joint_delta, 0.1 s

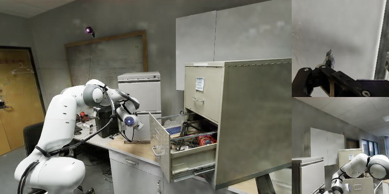R joints 24 29 -13 -104 138 152 -52, 774 184 286, 81 45 -37, 32 19 93, 88. Camera -173 -562 784, 81 54 -23, 55 -84 -5

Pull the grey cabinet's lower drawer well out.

R494550508564473513539500
